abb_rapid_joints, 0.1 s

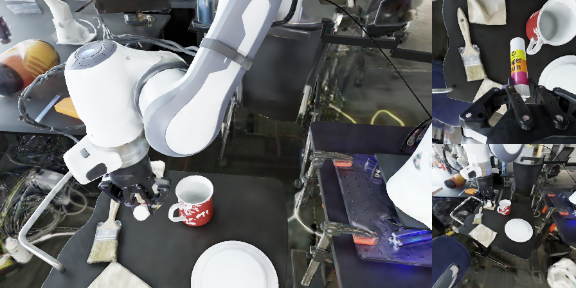R joints -14 35 25 -113 -26 142 -65, 590 103 158, -2 -3 -100, -100 -4 2, 30. Camera 396 461 669, 9 -74 -66, -99 -12 0
MoveAbsJ [-14.0,35.5,24.6,-113.2,-25.6,141.9,-65.0], vmax, fine, tool0;
g_MoveTo 29.6;

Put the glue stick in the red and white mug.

MoveAbsJ [-33.0,29.5,37.4,-121.9,-9.5,145.5,-84.7], vmax, fine, tool0;
g_MoveTo 0.3;
